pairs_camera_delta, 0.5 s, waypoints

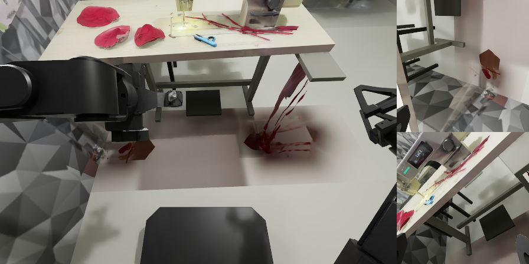R 379 -69 367, -14 -75 65, 71 38 59, 99. L -134 -58 369, -1 -5 100, 4 100 5, 99. Base. Camera 399, -1 -50 -86

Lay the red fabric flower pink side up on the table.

R: rotation rx=+0.0 ry=+0.0 rz=-0.1 | L: rotation rx=+0.0 ry=+0.0 rz=+0.0 | base forward=+26 left=+0 turn_left=+0.3
